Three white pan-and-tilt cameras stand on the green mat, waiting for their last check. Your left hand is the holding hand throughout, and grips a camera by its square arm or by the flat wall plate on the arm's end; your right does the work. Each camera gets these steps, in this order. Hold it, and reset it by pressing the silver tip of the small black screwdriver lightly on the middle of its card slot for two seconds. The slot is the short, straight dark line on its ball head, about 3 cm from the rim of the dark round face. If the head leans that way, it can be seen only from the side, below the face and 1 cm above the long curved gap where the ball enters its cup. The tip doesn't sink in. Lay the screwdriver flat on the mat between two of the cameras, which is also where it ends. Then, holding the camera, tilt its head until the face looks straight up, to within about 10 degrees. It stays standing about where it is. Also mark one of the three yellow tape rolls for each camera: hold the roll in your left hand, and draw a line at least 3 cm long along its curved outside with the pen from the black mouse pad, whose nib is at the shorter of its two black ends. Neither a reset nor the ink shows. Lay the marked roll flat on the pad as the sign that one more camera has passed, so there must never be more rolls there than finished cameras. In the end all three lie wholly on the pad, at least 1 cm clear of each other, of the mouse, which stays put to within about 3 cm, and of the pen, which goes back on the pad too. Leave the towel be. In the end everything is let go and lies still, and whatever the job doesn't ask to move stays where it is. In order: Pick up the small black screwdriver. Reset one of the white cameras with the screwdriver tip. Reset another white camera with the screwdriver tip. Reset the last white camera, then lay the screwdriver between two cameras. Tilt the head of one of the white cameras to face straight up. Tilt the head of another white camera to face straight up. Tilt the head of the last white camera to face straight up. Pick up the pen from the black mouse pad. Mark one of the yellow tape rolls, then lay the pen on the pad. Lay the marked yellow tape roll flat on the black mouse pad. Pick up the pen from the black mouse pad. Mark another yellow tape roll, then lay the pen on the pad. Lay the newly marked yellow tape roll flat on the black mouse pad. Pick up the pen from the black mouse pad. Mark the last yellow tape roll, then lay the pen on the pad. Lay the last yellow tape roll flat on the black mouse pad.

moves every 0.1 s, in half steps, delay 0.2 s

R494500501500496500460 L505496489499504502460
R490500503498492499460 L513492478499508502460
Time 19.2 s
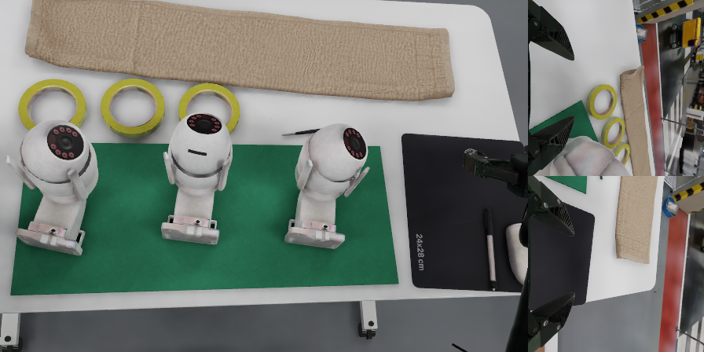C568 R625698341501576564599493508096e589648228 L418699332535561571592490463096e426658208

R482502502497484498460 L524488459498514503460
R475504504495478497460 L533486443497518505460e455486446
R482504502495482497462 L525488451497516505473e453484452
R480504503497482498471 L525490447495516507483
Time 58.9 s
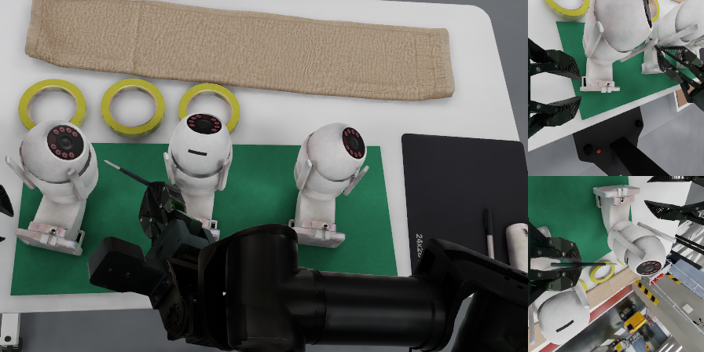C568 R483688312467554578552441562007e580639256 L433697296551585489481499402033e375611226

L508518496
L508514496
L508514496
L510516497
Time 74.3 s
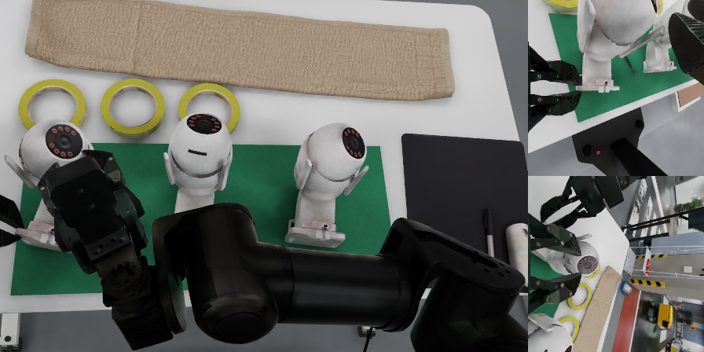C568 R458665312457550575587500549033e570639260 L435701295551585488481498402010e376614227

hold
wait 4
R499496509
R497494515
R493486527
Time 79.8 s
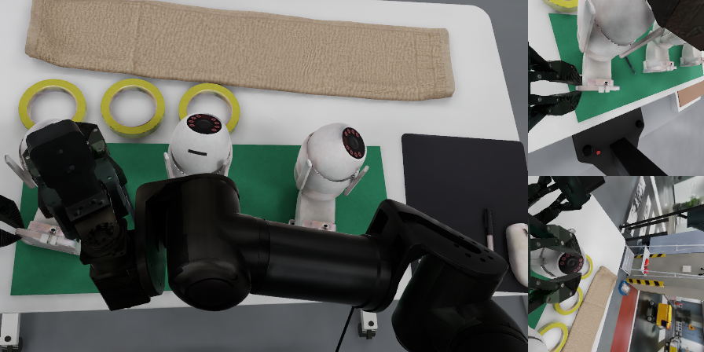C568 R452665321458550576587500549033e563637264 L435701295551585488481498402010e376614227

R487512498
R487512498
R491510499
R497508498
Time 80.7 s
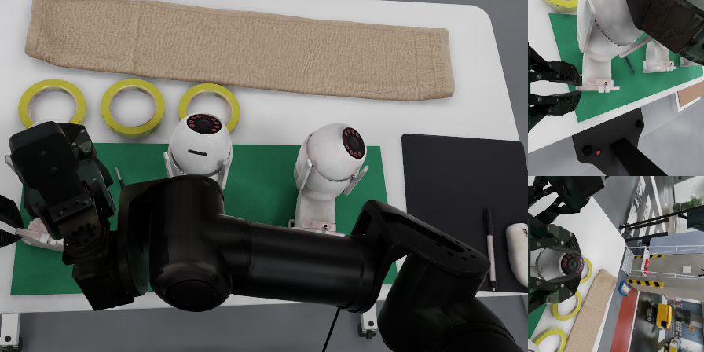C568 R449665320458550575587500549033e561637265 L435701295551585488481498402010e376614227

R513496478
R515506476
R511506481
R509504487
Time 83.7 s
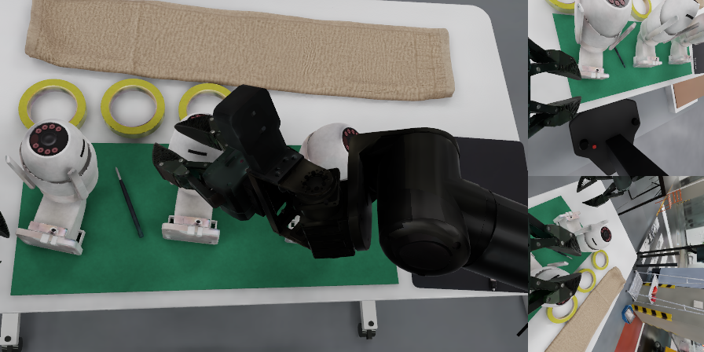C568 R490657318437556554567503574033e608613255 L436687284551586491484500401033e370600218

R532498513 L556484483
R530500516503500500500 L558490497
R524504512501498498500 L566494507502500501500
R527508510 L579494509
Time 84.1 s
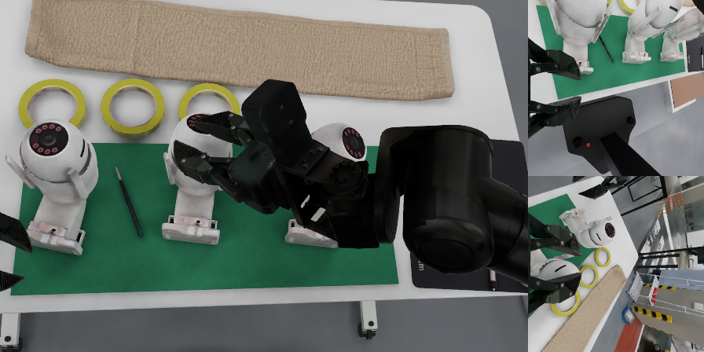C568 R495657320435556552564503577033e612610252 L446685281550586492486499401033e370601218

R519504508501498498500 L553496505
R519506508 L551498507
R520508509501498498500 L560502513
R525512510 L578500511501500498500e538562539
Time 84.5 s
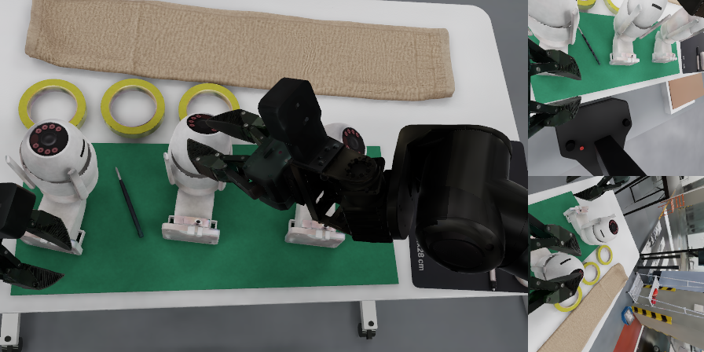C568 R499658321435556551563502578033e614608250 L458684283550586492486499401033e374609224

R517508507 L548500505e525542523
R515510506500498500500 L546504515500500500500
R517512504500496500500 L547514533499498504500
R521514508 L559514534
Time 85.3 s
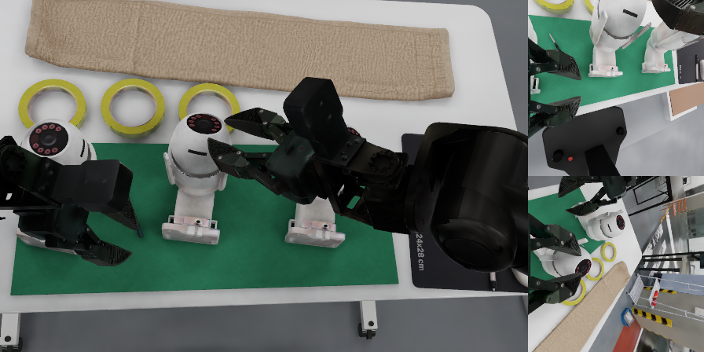C568 R505662323434557549560501580033e617607247 L479688292548587493489499401033e388623239

R505502503 L512510518
R502500504 L510506514
R505502503502498501500 L505504513
R507504505 L506504512499498502500
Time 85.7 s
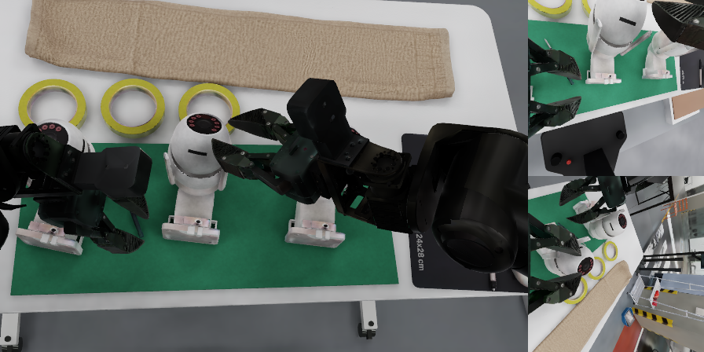C568 R506662323435558549560501580033e617608246 L481690296547588494490499401033e392625243

R511506505 L506506512
R508506503500500497500 L506506512
R506506502 L503506510
R503502502 L502502504
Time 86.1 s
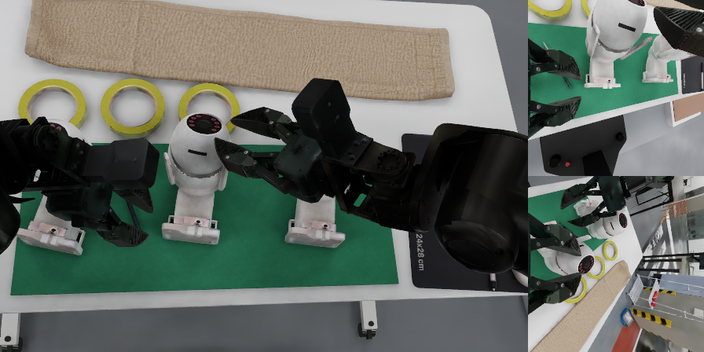C568 R507663324434557549559500580033e617608245 L482691299546588494491498400033e393626245

hold
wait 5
L503506500
L506512502
L512524501
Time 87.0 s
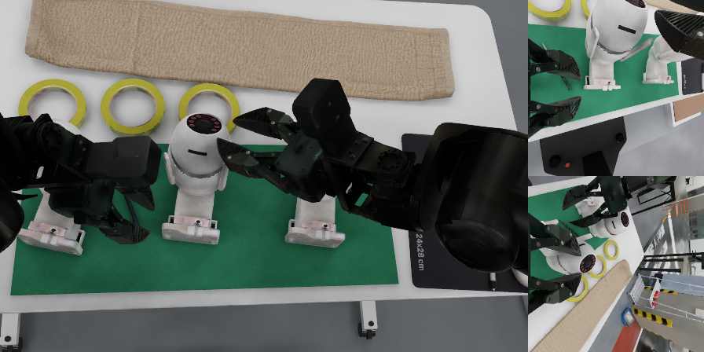C568 R507663324434558549560500580033e617607245 L483692299546588494491498400033e395626246

L514528500
L511524498
L508520499
L507518500
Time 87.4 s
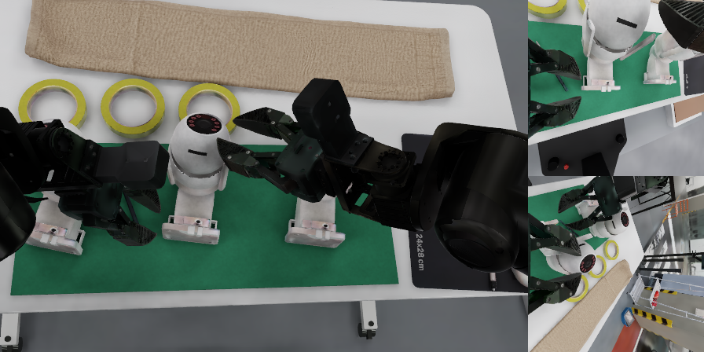C568 R507663324434558549560500580033e617607245 L485696299546588494490498400033e396628246

L508516499
L507514500
L506514499
L506514499
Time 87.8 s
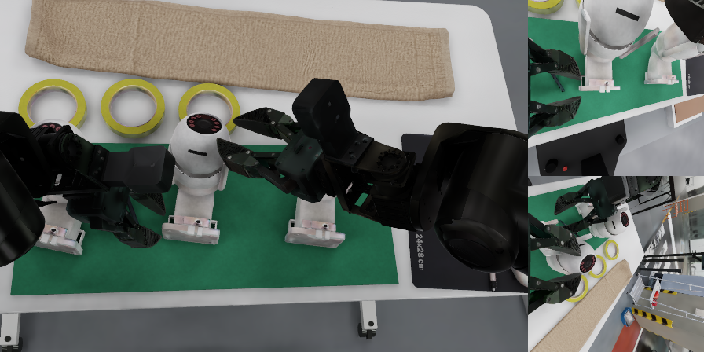C568 R507663324434558549560500580033e617607245 L487699299546588494491498400033e398629246

L506512499
L504508498500498500466
L501504498500498500466
L500502500500498500476
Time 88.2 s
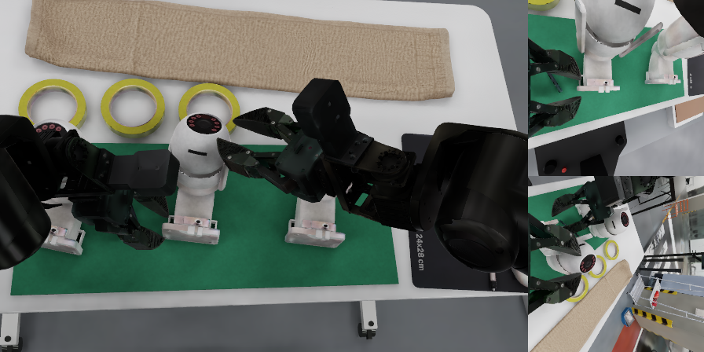C568 R507663324434558549560500580033e617607245 L488701299546588494491498400024e399630246

L502500501500500500490
L502500501500500500490
L500500500500500500490
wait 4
R495500507
R489498512
R478496521
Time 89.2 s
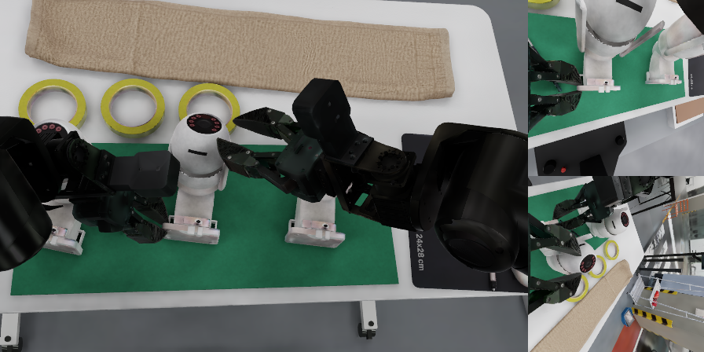C568 R507663325435558549560500580033e616608247 L488701299546588494491498400010e399630246

R472494526
R472494526
R474496523
R485504511
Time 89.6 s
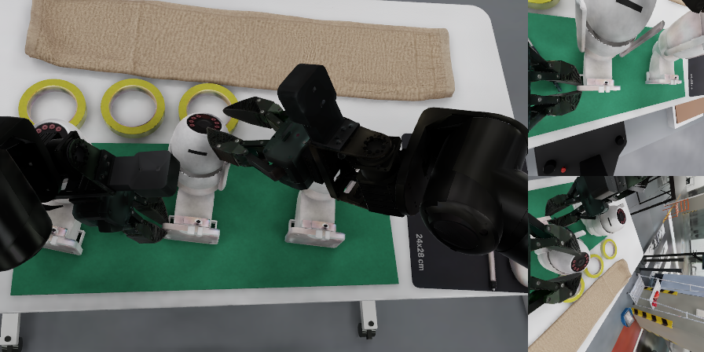C568 R503663329434558549559500580033e614610250 L488701299546588494491498400010e399630246

R492512497
R499514492
R498514486
R497508483
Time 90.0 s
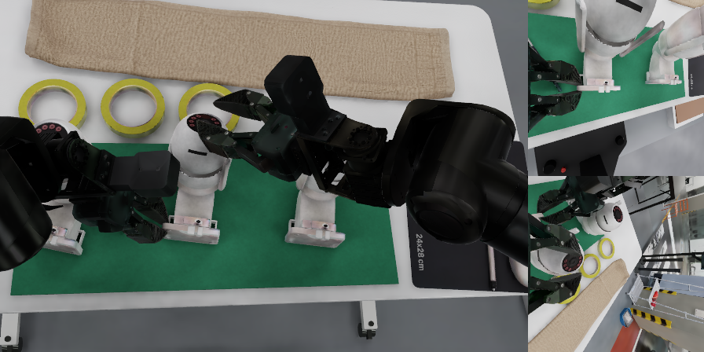C568 R500664330434557549560500580033e612612252 L488701299546588494491498400010e399630246

R497508480
R498510479
R499512477
R499514477
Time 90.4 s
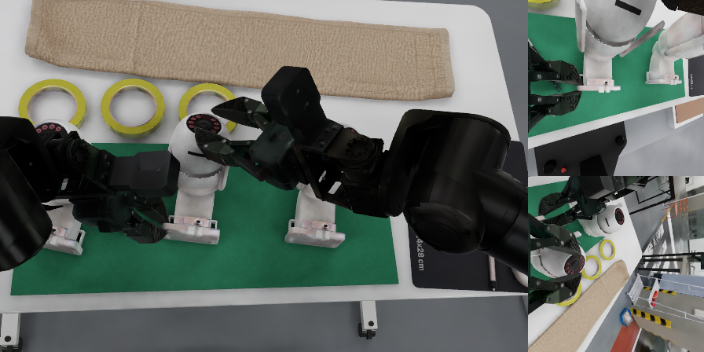C568 R500665327434557549560499580033e612612251 L488701299546588494491498400010e399630246

R499514480
R500514486
R501512488
R501510491
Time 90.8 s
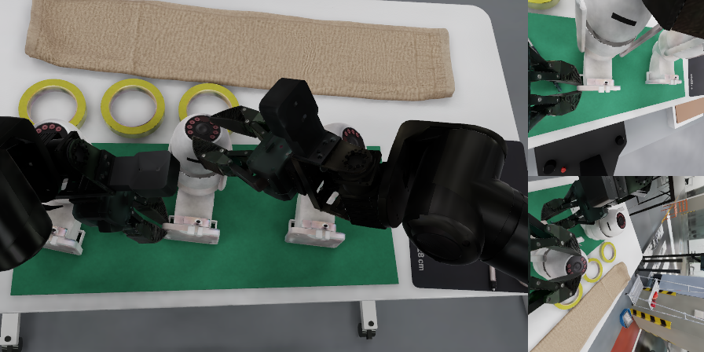C568 R499665325434557549559499580033e613612250 L488701299546588494491498400010e399630246

R502510494
R503500495
R505490493
R514488490
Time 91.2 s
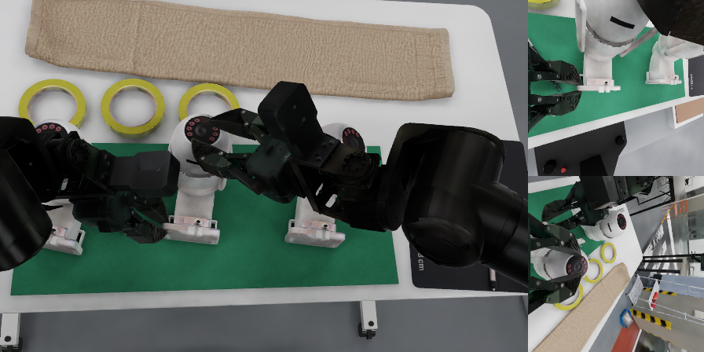C568 R499666324434557549559500580033e613612249 L488701299546588494491498400010e399630246

R519488491
R519496491
R514498490
R511498491
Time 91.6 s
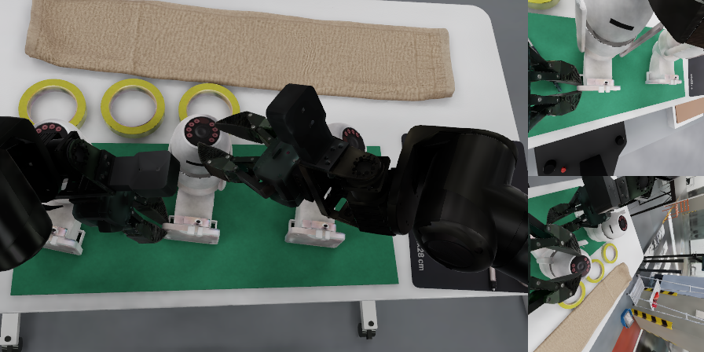C568 R502664322434558549559500580033e615610248 L488701299546588494491498400010e399630246

R511500491
R514502490
R513502492
R508500496
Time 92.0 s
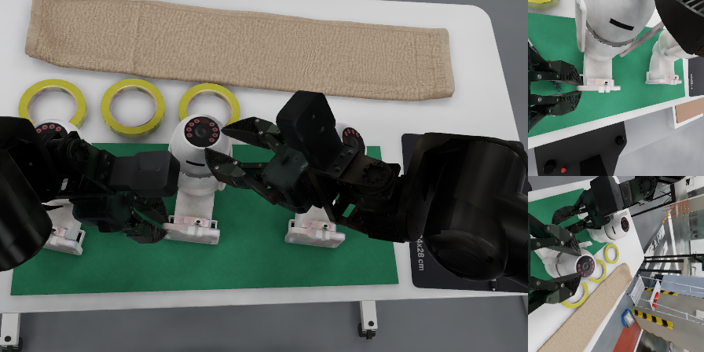C568 R504664320434558549559500580033e617609246 L488701299546588494491498400010e399630246

hold
hold
hold
hold
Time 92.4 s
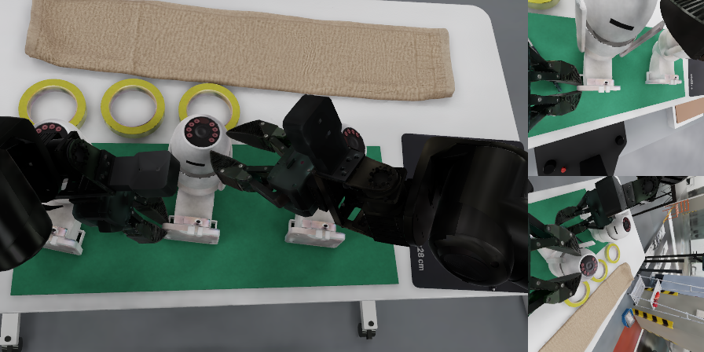C568 R505664320434558549560500580033e618607244 L488701299546588494491498400010e399630246

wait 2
R517498497 L500500500500500500524
R534494497500504500500 L500500500500500500524
R558494497498510499500 L500498500500500500521
R571490494498514499500 L498494499500500500509
R568494494500512497500 L497494500
R568494494498510496500 L491486499
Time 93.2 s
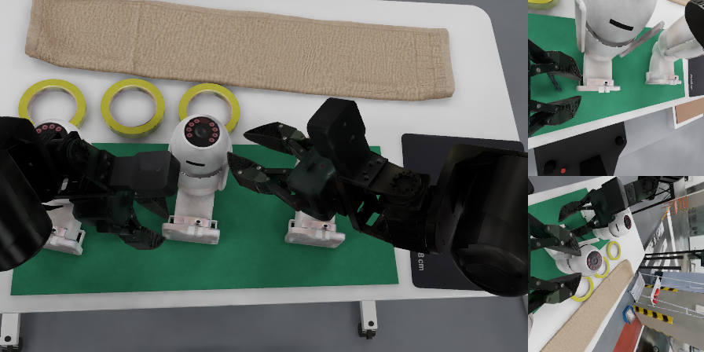C568 R516662319438558553564500577033e623601237 L488701299546588494491498400032e398630246

R571492494497512498500 L488476496
R577488495498514499500 L487472498
R551496494498508499500 L491480499
R553496494498510496500 L493474485
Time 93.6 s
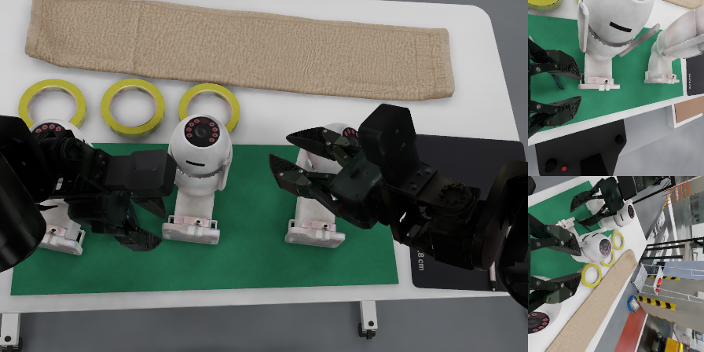C568 R528660318442559556570500572033e627593230 L486698298546588494491498400033e397629246

R563492493497514498500 L494462471
R574492496498516496500 L495456469
R555498495497514498500 L515462462
R538504495497512498500 L535466454
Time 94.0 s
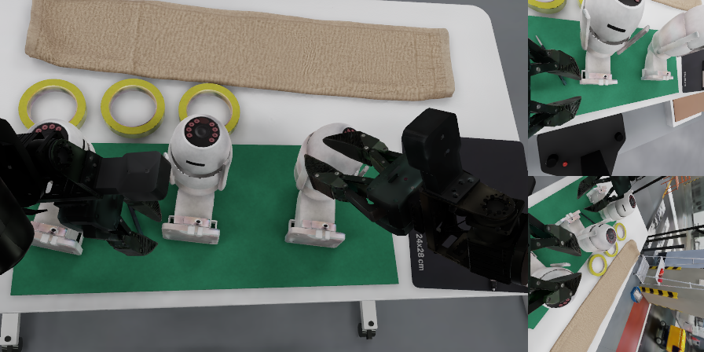C568 R540658317448560561575499566033e629585223 L485691294546589494491498400033e395628245

R524506497498510499500 L539474462
R521504498498510499500 L548486473
R521504498496510499500 L562494482
R523504499498510499500 L573494480
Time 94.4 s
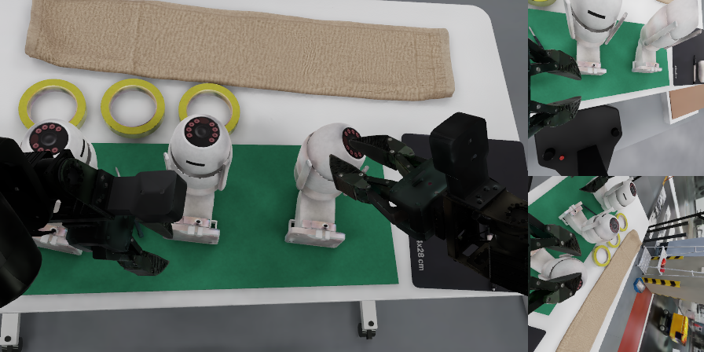C568 R546658317453561564580499560033e630581219 L492687287546589495492498400033e398629247

R522506501498508499500 L571496489
R518514498497508498500 L574500496500504500500
R519516501497508498500 L572502502
R519516501497508500500 L566508517
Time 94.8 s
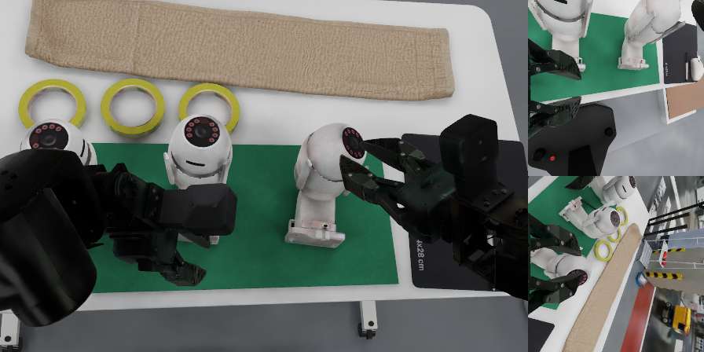C568 R551659317458562566584499554033e630580218 L509686284546588494490498400033e411633253

R518516503497510500500 L562512529
R519518501497510498500 L558514536
R513516499 L548512536
R510514500 L536512535
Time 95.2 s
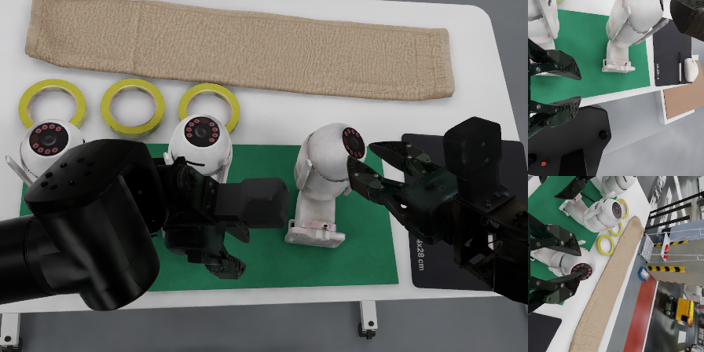C568 R554661318462563567587499550033e630580218 L522688290546588493490498401033e422633259

R507512500 L527510531
R507508500 L522508525
R506508499499502502500 L517506522
R504506501 L510504514
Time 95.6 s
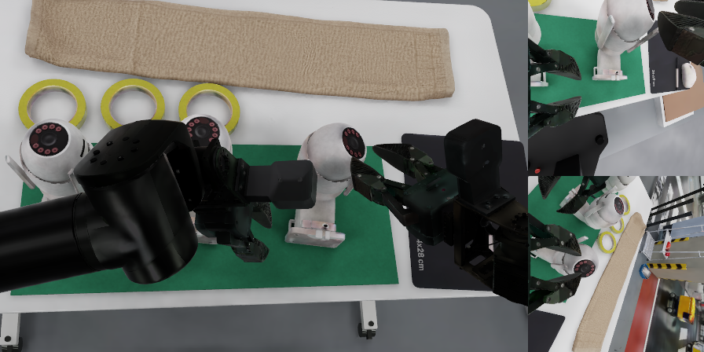C568 R555663318462564567587499549033e630580218 L527690295546588493490498401033e428633261

R506510499 L509504511
R507510500 L509504511
R507510500498502499500 L509504511500502500500
R506508499 L509502511
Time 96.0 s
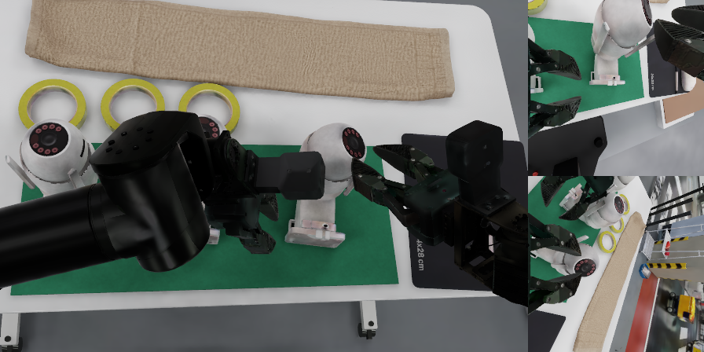C568 R555664318462563568587500549033e630580218 L529691297546588494490498401033e431632263

R506510499 L509504511
R507510500 L509502509
R504506501 L503502502
hold
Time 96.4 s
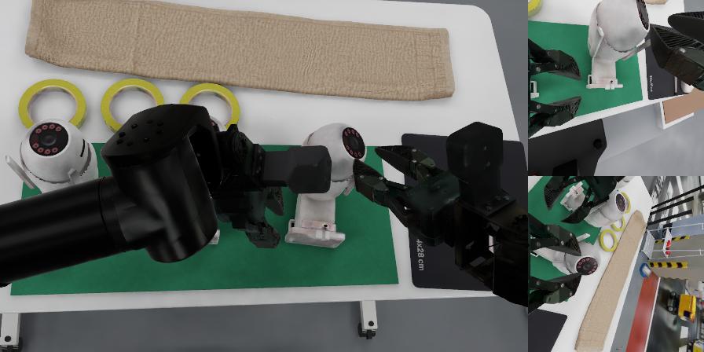C568 R556665318463564568588499548033e630580218 L531691299546588493489498401033e433632263

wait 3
L504506501
L509512501
L516522499500496500500
L517528500
